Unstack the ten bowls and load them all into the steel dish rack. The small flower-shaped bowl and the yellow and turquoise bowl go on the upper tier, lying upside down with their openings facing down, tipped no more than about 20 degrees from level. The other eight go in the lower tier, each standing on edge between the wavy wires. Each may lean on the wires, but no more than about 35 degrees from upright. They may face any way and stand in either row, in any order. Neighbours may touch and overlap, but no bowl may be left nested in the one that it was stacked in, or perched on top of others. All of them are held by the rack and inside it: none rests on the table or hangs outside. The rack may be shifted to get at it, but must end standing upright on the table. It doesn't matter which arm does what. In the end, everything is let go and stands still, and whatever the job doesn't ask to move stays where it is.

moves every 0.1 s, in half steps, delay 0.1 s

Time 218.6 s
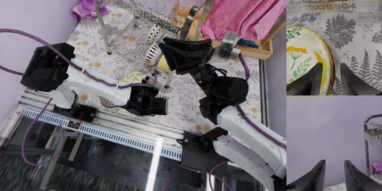C566 R515577323435442549551514585025 L505658331525546585586531459022

L499504498
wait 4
L498498501
L496494501
L496496501
L496494501
L498494501502500499477
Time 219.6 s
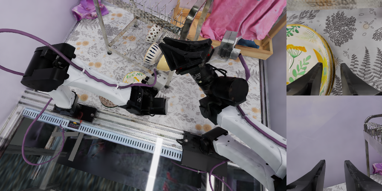C566 R515577323435442549551514585025 L505659331524547585585532458022

L499494502501500498477
L498494501501500498486
L498494501
L498494501
L498496501
L500496500
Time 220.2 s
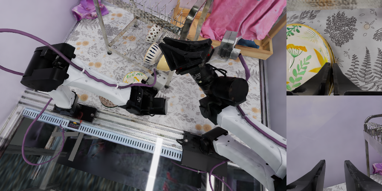C566 R515577323435442549551514585025 L505658331524547585585531458004

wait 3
L498492501501500502496
L496486501
L492474502502500506496
L490464501500500508496
L498442501501500502496
L510418499499500496496
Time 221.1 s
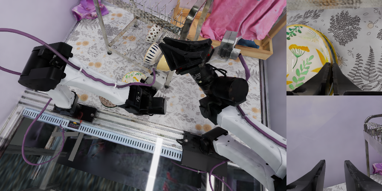C566 R515577323435442549551514585025 L503657331523547585585533458003

L516424500500500492497
L517438502500500494497
L509462504
L507474502
L511474503
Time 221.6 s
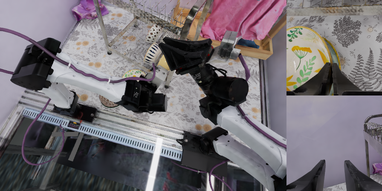C566 R515577323435442549551514585025 L503651331524548585585531458003

L513472503
L513476503
L509484502
L501492502
L499496502
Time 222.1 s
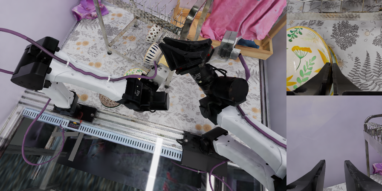C566 R515577323435442549551514585025 L505648331524548585586530458003

L499496502
L501496502
hold
hold
hold
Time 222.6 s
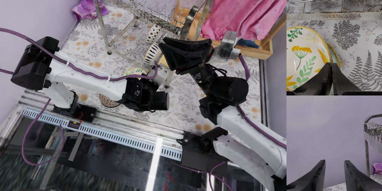C566 R515577323435442549551514585025 L505648331524548585585532458003

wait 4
L498478501499502498497
L498462499497502497497
L498446494489508484497
L501444487479512475497
L498458486469518469497
L496478485462522469497
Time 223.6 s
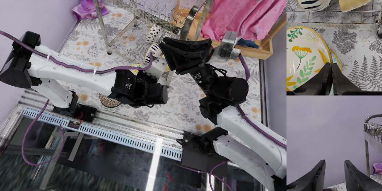C566 R515577323435442549551514585025 L504637331531547582587520455003

L496504485459526472497
L503514481457530472497
L512512476454534469497
L518504474453536465497
L522498473454538461497
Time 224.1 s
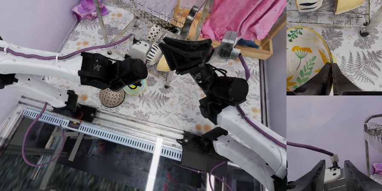C566 R515577323435442549551514585025 L500631333548555569585493447003

L525494470455538458497
L526492466455540458497
L529488463457542456497
L529484461456542454497
L528480459458544451497
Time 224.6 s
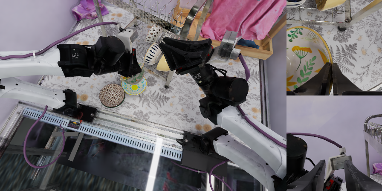C566 R515577323435442549551514585025 L497628335566555551574463444003

L528476457459544449497
L528472457459542447497
L527472453459542447497
L525470454460542447497
L522472452462542450497
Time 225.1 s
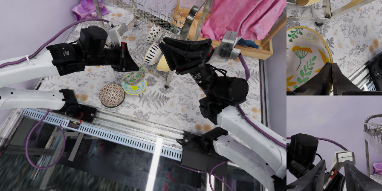C566 R515577323435442549551514585025 L494627336581548533558438448003

L518472454464542452497
L518470454465544456497
L515470455468544457497
L515468456470548458497
L514474461471550462497
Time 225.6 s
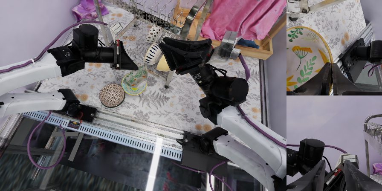C566 R515577323435442549551514585025 L494625335592535518539419456003

L513478465468556465497
L512478468468558467497
L508478462474552472497
L504482462477548477497
L500482461480546479497
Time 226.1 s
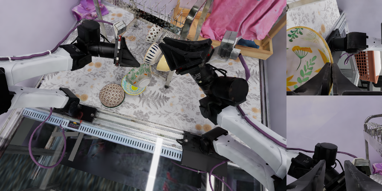C566 R515577323435442549551514585025 L496624337597523499522409466003

L498490469477544484497
L497496474478540487497
L496490470482534488497
L495482466491530488497
L495480466495526489497
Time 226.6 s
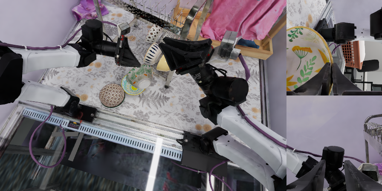C566 R515577323435442549551514585025 L497625338598518487514405474003

L495486468495524491497
L494490471494522493497
L495494474495520495497
L494496477495518497497
L495498481498514499497
